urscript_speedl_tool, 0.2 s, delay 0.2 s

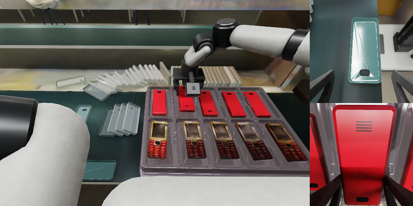R 115 392 433, 0 100 -1, -100 0 2, 55. L -257 441 187, 71 71 1, 1 1 -100, 77. Base. Camera 500, 0 72 70, 100 0 0

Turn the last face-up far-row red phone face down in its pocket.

speedl(in_tool([-0.008, 0.002, 0.040, -0.01, -0.03, -0.01]), a=5) # right
rq_move(129) # right
speedl(in_tool([-0.062, 0.003, 0.056, 0.00, 0.00, 0.00]), a=5) # left
rq_move(32) # left
set_base([0.000, 0.000, 0.00])
